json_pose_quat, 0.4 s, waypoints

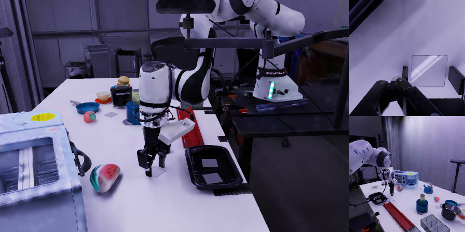R 526 494 9, 1 0 -100, 62 78 0, 62. Camera 500 1313 534, -4 -92 -38, -100 5 0
{"arm": {"position": [0.526, 0.494, 0.009], "rotation": [0.006, 0.331, 0.944, 0.000], "gripper": 0.062}}

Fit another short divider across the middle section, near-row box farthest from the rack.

{"arm": {"position": [0.526, 0.495, 0.008], "rotation": [0.007, 0.330, 0.944, -0.001], "gripper": 0.035}}
